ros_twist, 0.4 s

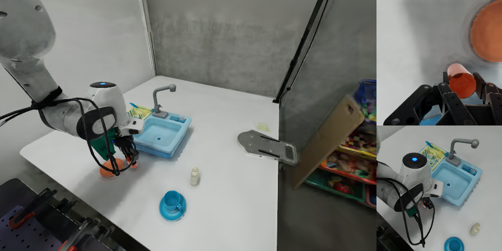R 457 7 54, -3 1 -100, 25 97 0, 41. Camera 212 -390 564, 70 34 -63, 43 -90 0

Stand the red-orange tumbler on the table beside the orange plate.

twist: {linear: {x: -0.007, y: -0.001, z: -0.013}, angular: {x: 0.01, y: -0.01, z: 0.00}}
gripper: {position: 0.001}
